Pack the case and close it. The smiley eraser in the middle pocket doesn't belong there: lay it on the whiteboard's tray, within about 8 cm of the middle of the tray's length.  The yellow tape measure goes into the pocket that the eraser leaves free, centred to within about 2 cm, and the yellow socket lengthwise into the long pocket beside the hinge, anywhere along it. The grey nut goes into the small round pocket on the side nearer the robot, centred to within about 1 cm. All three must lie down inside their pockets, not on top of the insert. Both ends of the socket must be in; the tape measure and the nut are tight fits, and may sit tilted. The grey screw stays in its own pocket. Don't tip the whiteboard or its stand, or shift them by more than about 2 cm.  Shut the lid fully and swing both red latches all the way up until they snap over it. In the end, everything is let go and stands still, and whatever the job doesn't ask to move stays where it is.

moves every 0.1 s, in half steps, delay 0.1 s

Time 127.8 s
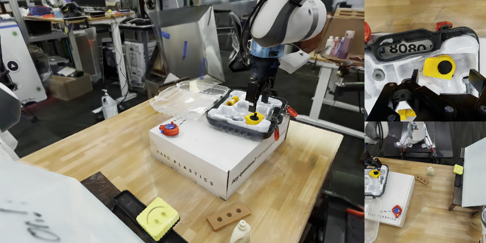C529 R559589422500600500435500424082e601455334

R496538505499494498500
R494532505
R494532505
R494532505
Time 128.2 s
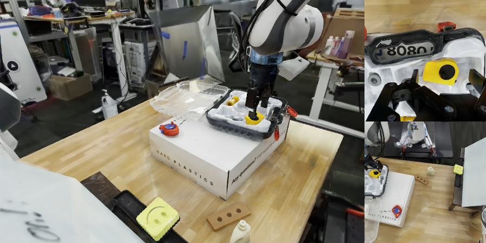C529 R559593422500600500435500424082e599456336

R494526505
R494526505
R495528504
R496526505
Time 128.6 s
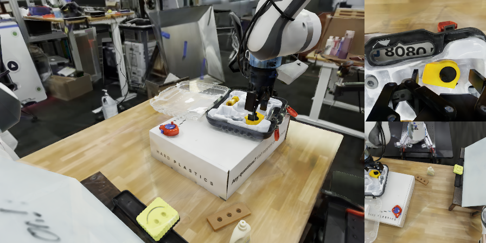C529 R559595422501600500435500424082e597457337

R496522505
R496518505
R496514505
R496512505
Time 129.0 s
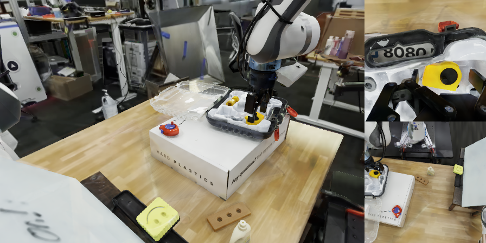C529 R559597421501600500435500424082e596457338

R496510505498496501460
R498506507498498501460
R499502508500498500460
R498500507500500500460
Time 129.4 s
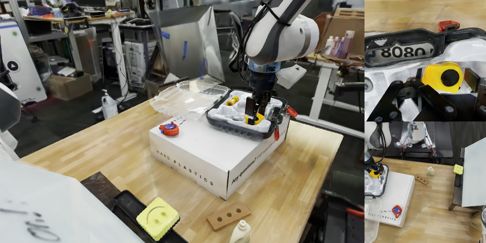C529 R559598422500600500437500423066e596458339

R496498505500500500460
R498500504500500500460
R500500503500500500460
hold
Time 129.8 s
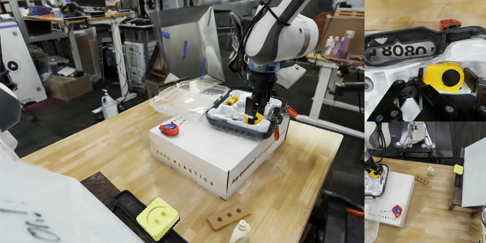C529 R558598422500600500437500423066e596458339

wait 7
R500476500
R500452500
R497428510499496498490
R498406517499494498490
R496420538499488498490
